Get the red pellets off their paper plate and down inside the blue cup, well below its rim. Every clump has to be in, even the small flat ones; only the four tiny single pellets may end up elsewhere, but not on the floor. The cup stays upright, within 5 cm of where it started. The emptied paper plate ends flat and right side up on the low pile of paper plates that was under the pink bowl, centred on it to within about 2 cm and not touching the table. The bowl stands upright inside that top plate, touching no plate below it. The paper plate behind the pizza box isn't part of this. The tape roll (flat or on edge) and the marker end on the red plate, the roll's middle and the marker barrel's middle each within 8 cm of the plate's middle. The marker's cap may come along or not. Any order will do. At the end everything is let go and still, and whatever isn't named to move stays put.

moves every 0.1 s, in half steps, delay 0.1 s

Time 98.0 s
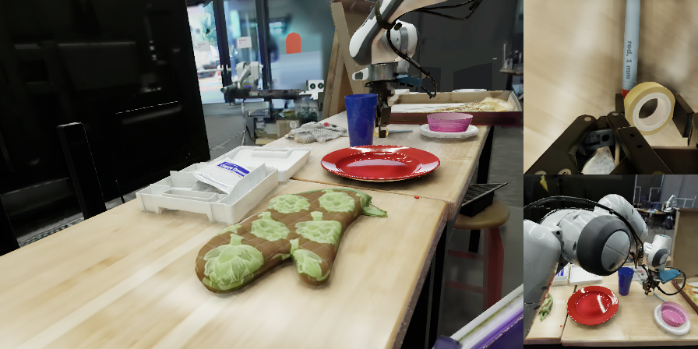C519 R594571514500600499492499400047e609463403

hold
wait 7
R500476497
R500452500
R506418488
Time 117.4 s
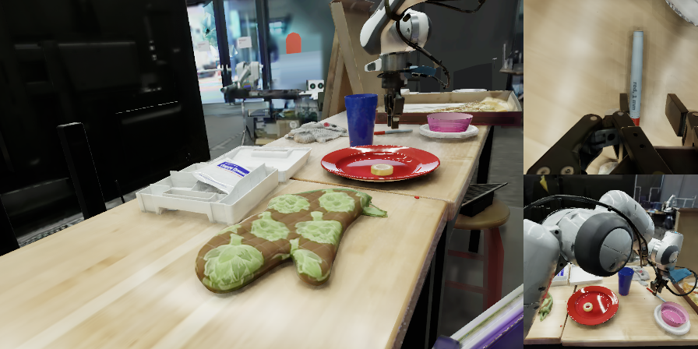C519 R604566515500600498492498400040e611463403

R495530517
R495532517
R495526517
R494520518
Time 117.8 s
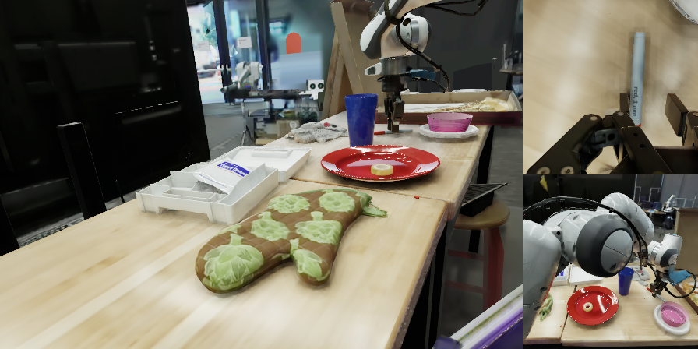C519 R604569515501600498492498400040e611463404

R494516518
R494512518506498501460
R494512518506498501460
R495512517503498500463
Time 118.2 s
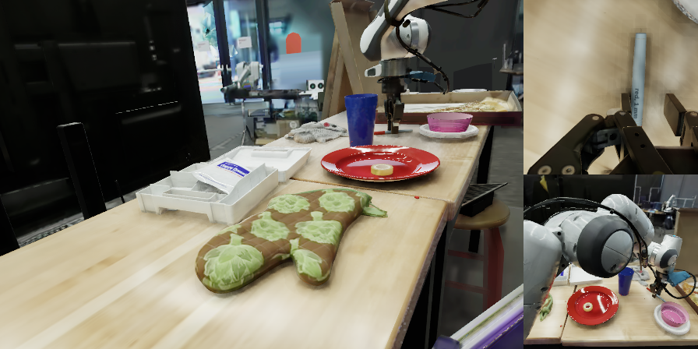C519 R604569516501600499492499400028e611464404

R496512514503498500472
R497508512503498500481
R499506511502498499489
R501506507500498500489
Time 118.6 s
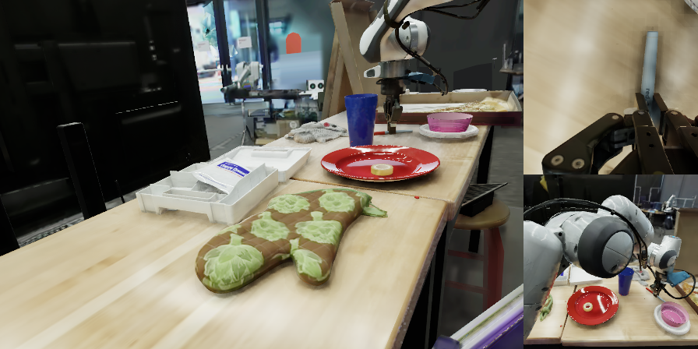C519 R604570517500600500492500400011e611464404

R501504507500498500489
R501504507
R501504504
R501504502
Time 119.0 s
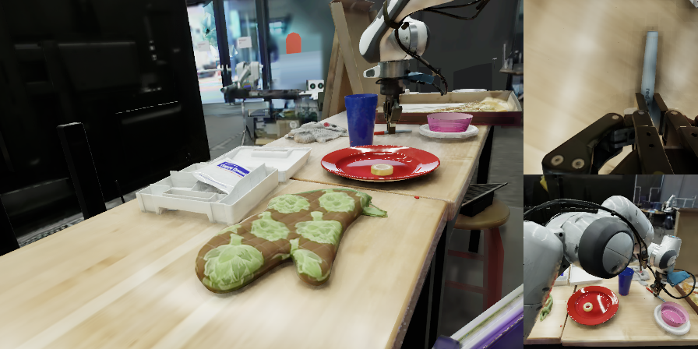C519 R603570517500600500493500400011e611464404

R503504500
R502504499
R502504499
R502504499
R502504499
R502504499
R502504499
R502504499
R502504499
R502480499
R502454499
R507418489
R511384479
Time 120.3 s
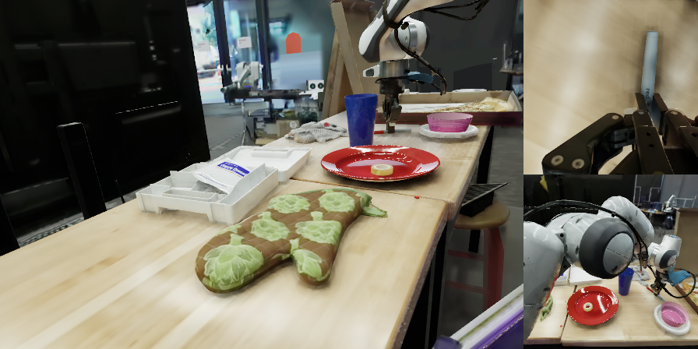C519 R603568519500600501493501400011e611464404

R528358448
R542346418
R541380422
R550388399
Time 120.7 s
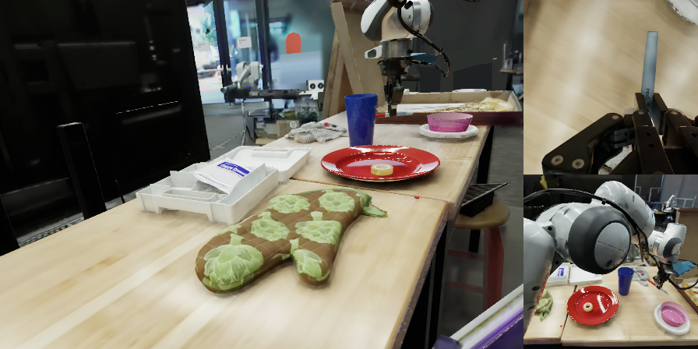C519 R606551516499600502493502400011e612458398

R554394381495500497490
R554392358495500497490
R541414378495500497490
R536412365
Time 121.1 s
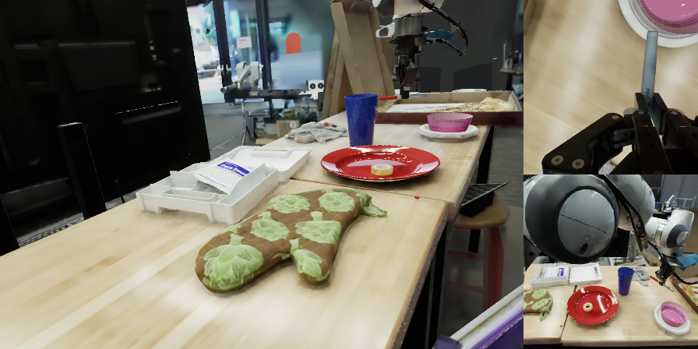C519 R612537505499600502493501400011e615448386

R522428363
R513438358
R506444355
R503458378
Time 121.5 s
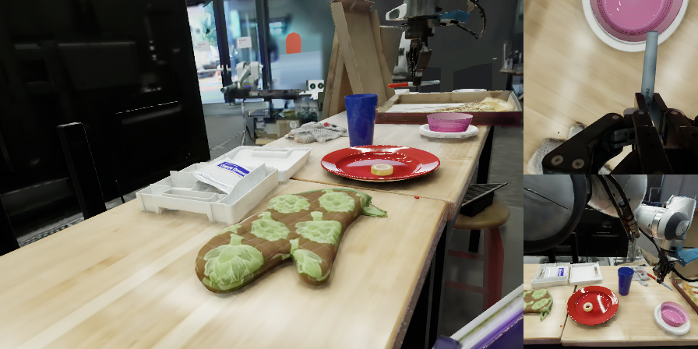C519 R613530493499600501493501400011e616442375

R491468379
R483476376
R476480369
R480482388
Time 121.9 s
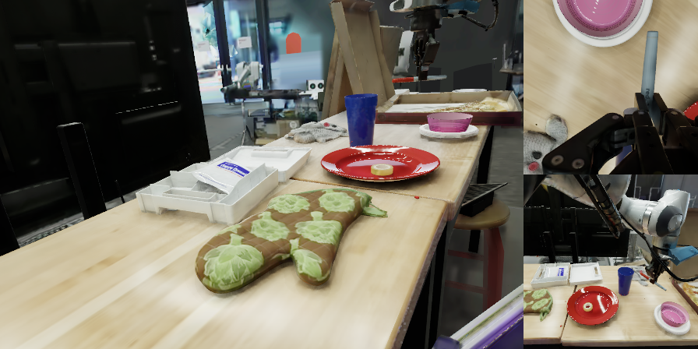C519 R610527481499600500495500400011e617437364

R478482388
R476486386500506497490
R471488380500506497490
R479490396502506496490
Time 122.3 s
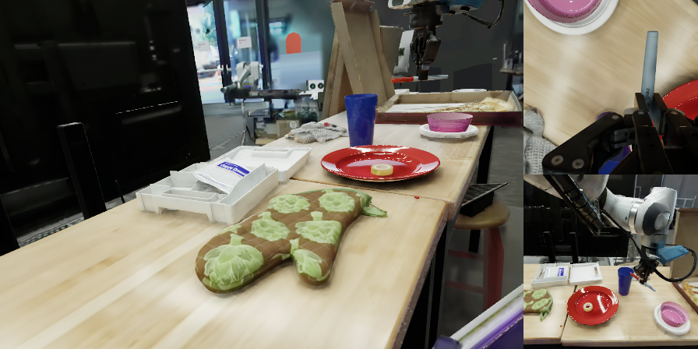C519 R604526470499600499495498400011e618435354

R472496397502506496490
R468504398503506495490
R460510394503504495490
R469508412505504496490
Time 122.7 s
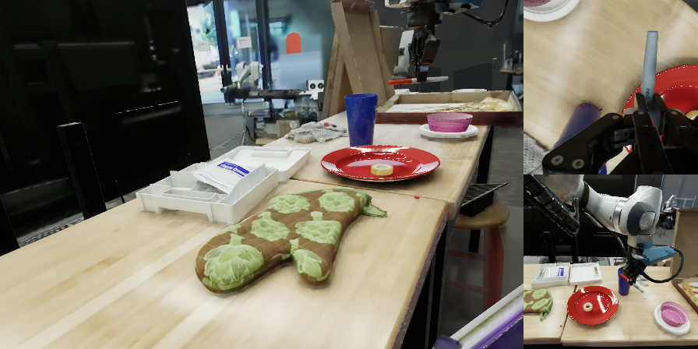C519 R598526459499600498495497400011e619434345

R465518420505506496490
R461526429505506496490
R450538427505506496490
R462530439504506499490
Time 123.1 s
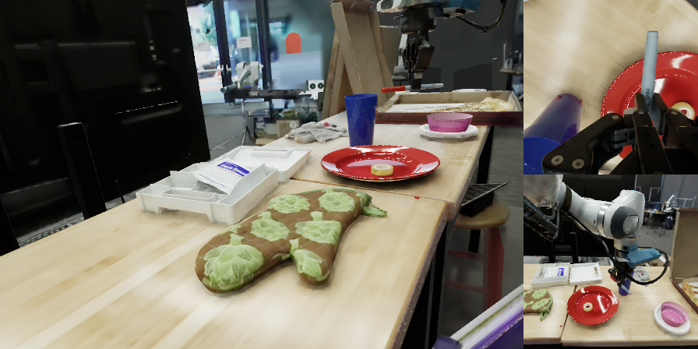C519 R590530451500600498495498400011e619434340

R458538447504506499490
R455542456504506499490
R447552458503508500490
R456542463503508500490
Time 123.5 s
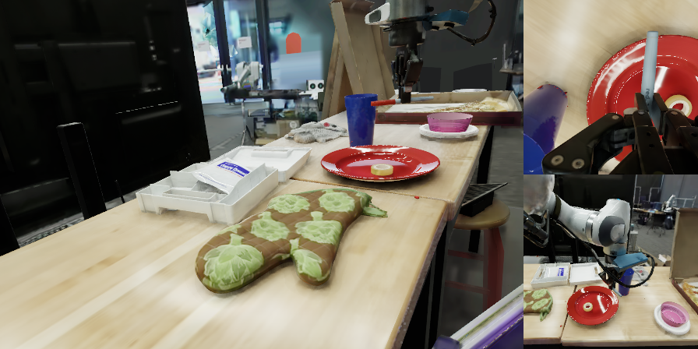C519 R583537446501600499496499400011e618434339

R451548467501508502490
R449554474501506502490
R440562476501506502490
R451552477501506502490
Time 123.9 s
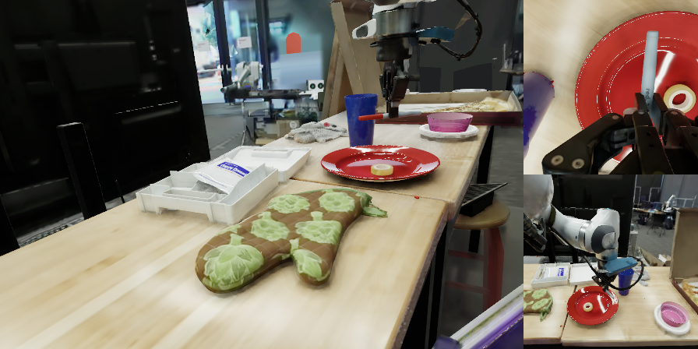C519 R575545444501600500496500400011e617434342

R457560478501508502490
R464562480501508502490
R472556481500508503490
R481558482500508503490
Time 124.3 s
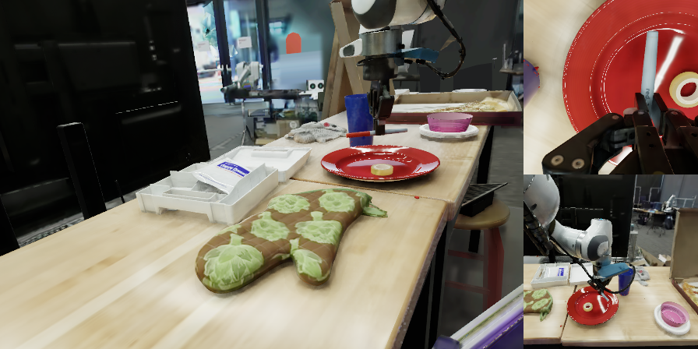C519 R567555443501600500496500400011e614434348

R489552483501508502490
R495546484501508502490
R498538484500506500490
R500524484500506500490
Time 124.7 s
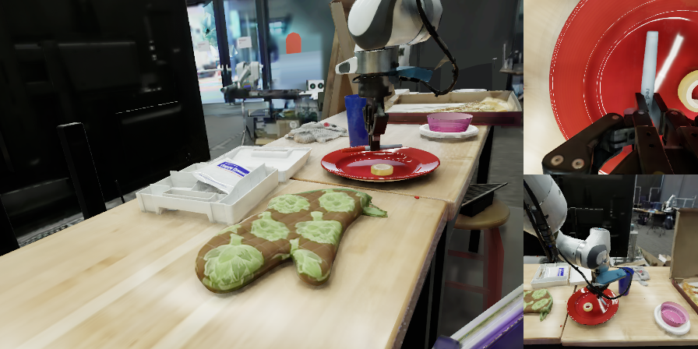C519 R566563443500600499496499400011e612435353

R502518486503506500490
R503514488503506500490
R503514485503506500490
R505514483502506499490
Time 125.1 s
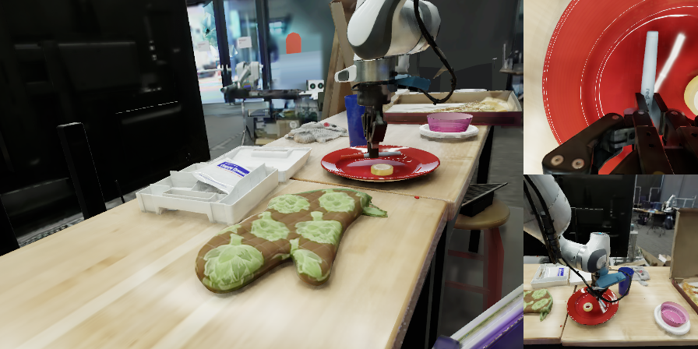C519 R565566443500600499496499400011e611436355

R506514485502506499490
R506514485502506499490
R506508485502506499490
R506504485502506499490
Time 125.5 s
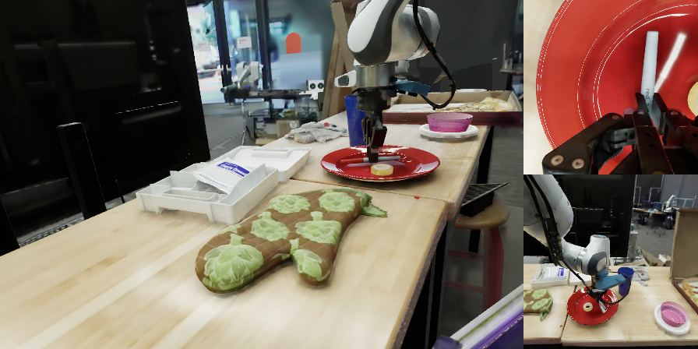C519 R565569442500600499495499400011e610436357

R507498487502506499490
R507496487502506499490
R507496487502506499490
R507496487502506499490
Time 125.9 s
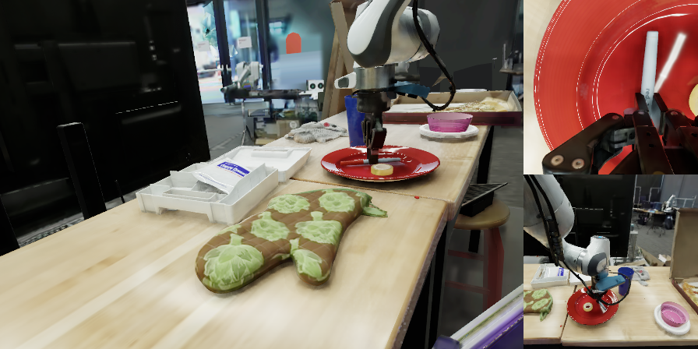C519 R565569442500600499495499400011e610436357

R507496487
R507496487
R507496489
R507496492
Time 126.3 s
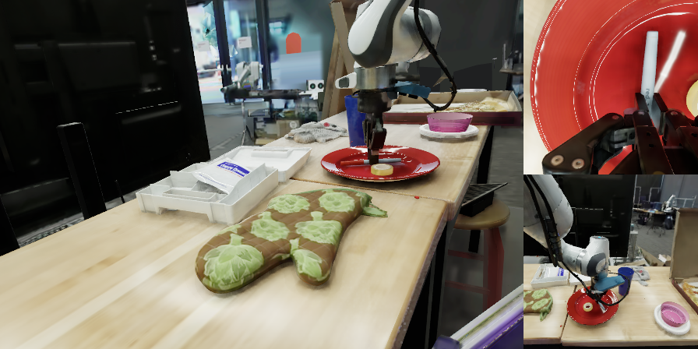C519 R566569441500600499493499400011e610436356

R505496496
R504496502
R504496505
R502496506
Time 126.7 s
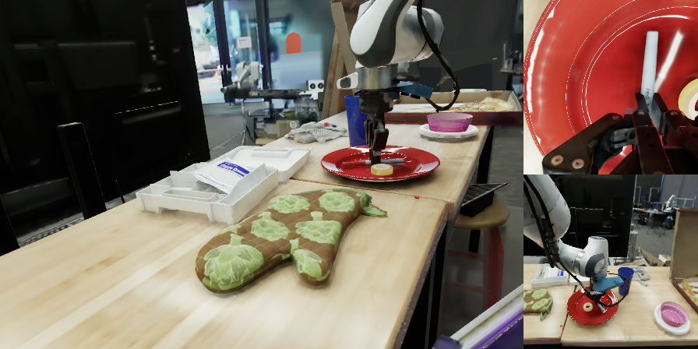C519 R566569440500600499493499400011e611436355

R501496504
R498498504
R498498504
hold
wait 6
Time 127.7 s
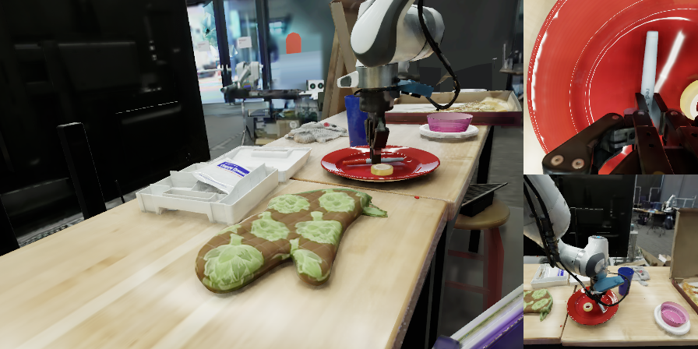C519 R566568441500600500493500400011e611435355

hold
hold
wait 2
R502502499500500500519
R502502499500500500519
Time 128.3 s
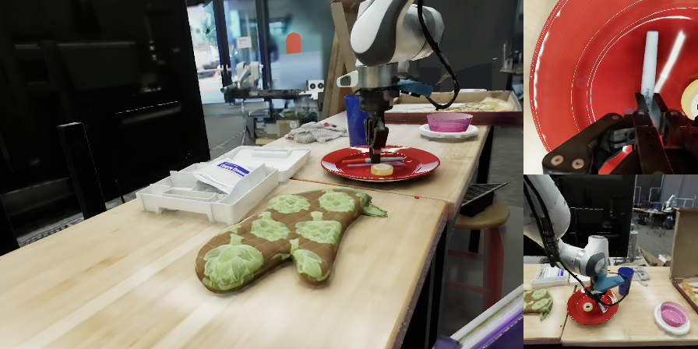C519 R566568441500600500493500400015e611435355

R502502499500500500518
R500502500500500500510
R499502498
hold
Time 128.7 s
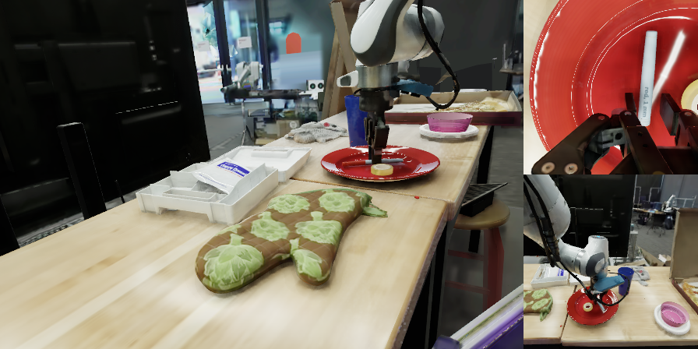C519 R566568441500600500493500400030e611435355

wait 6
R502476499
R500450497
R500406487500500500540
R500368477500500500540
R499344463500500500540
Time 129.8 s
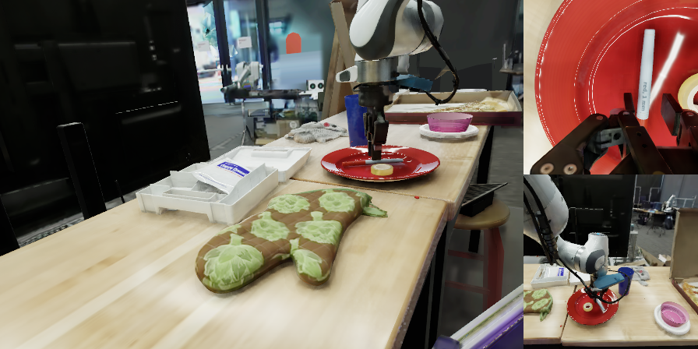C519 R566559441501600500493500400045e614435348

R497334451501500502540
R499360450500502503538
R497390454498502504529
R496434465497504505521
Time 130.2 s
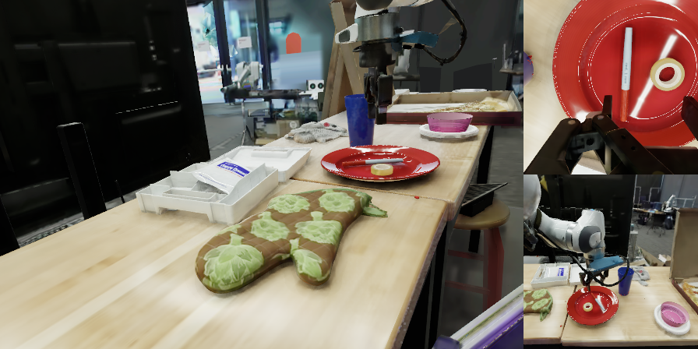C519 R566540436503600502495502400076e618434337

R494466477497504505512
R495488484495504504500
R494496487494504505500
R493496488494504505500
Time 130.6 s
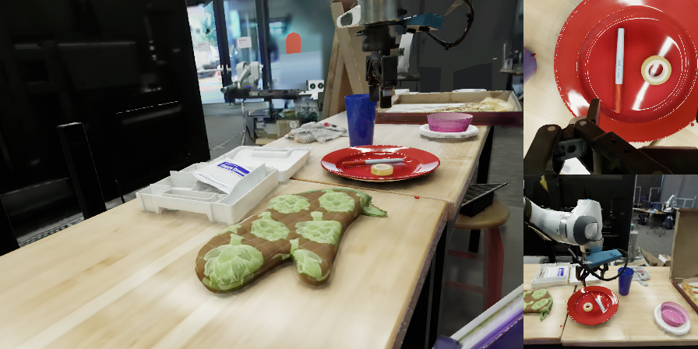C519 R566536435502600502494502400088e619434333

R493496488494504505500
R493496491
R495494494
R496494498
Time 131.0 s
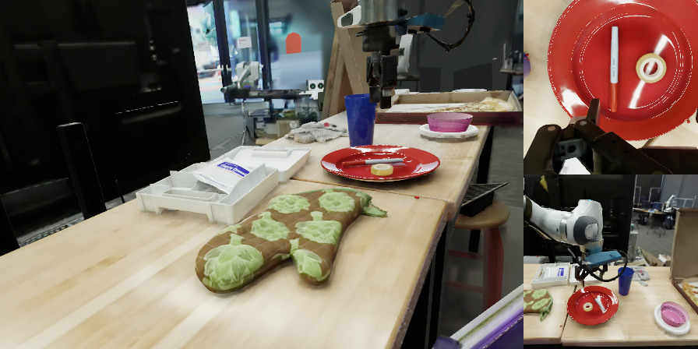C519 R566536433501600499492499400088e619434333

R497494500
R500496500
hold
hold
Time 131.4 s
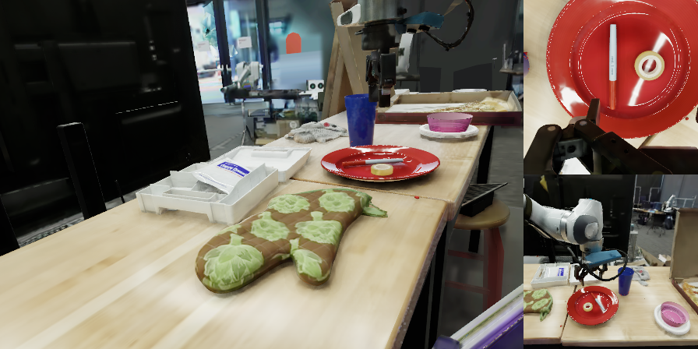C519 R565536433500600499492499400088e619434333

hold
hold
hold
hold
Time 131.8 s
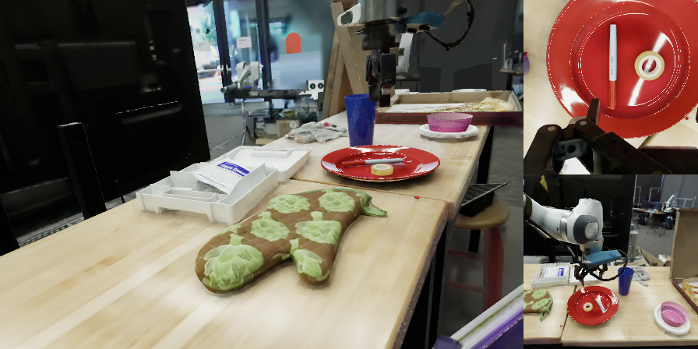C519 R565536433500600499492499400088e620434333

hold
hold
hold
hold
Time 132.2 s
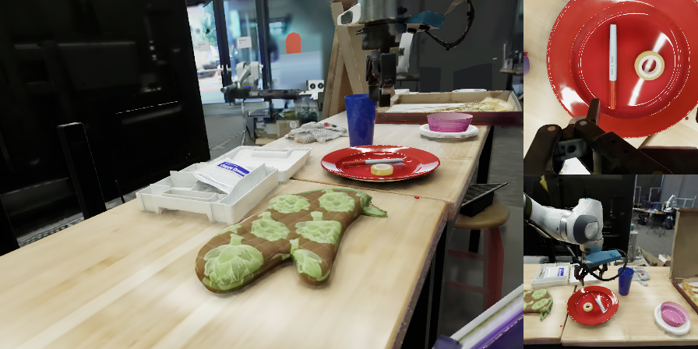C519 R565536433500600499492499400088e620434333

hold
hold
hold
hold
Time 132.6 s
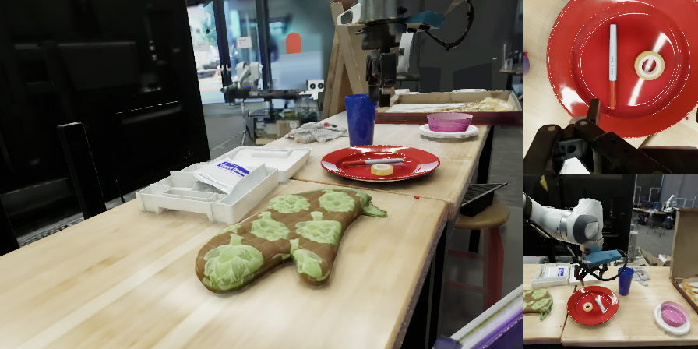C519 R565536433500600499492499400088e620434333

done
